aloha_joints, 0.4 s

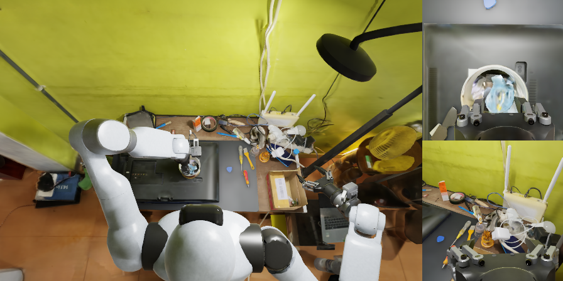R joints -131 49 110 123 51 -36 -56, 301 -435 277, 75 33 -58, 41 -91 2, 90. L joints -71 -77 125 -116 -93 26 15, 360 93 102, 0 -7 -100, -100 -5 0, 54. Camera 8 -16 1235, 41 -1 -91, 1 -100 1
[-1.233, -1.345, 2.188, -2.020, -1.621, 0.446, 0.264, 0.60, -2.280, 0.862, 1.918, 2.146, 0.883, -0.620, -0.976, 1.00]

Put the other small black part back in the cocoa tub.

[-1.233, -1.346, 2.186, -2.021, -1.624, 0.447, 0.253, 0.74, -2.280, 0.862, 1.918, 2.146, 0.883, -0.620, -0.976, 1.00]
